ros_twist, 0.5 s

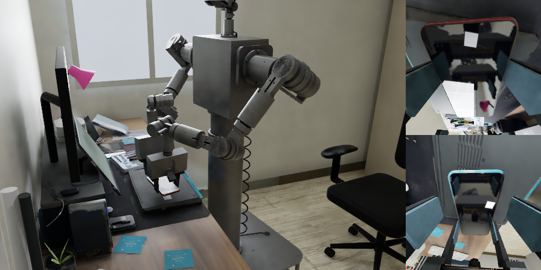R 328 -37 126, 1 11 -99, -100 -1 -1, 82. L 326 43 88, -1 -17 -99, 100 1 -2, 78. Base. Camera 854 1206 766, -48 -81 -34, -86 51 0

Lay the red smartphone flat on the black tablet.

right_twist: {linear: {x: -0.010, y: 0.015, z: -0.051}, angular: {x: -0.06, y: 0.03, z: 0.02}}
right_gripper: {position: 0.082}
left_twist: {linear: {x: 0.000, y: 0.000, z: 0.000}, angular: {x: 0.00, y: 0.00, z: 0.00}}
left_gripper: {position: 0.060}
cmd_vel: {linear: {x: 0.000, y: 0.000}, angular: {z: 0.000}}
